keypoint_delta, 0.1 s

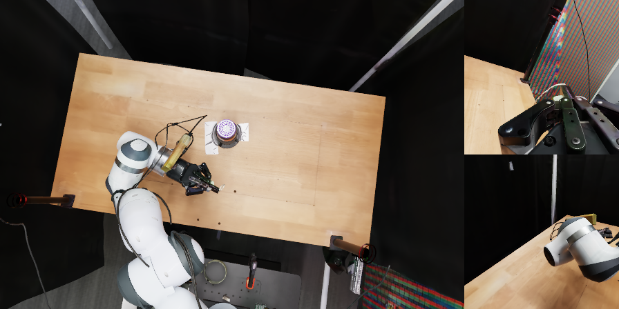R -52 1370 36, 88 3 -47, -42 -42 -81, 1. Camera 1582, 0 99 11, 100 0 0

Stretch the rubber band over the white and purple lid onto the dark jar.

R495490507503438518506441526
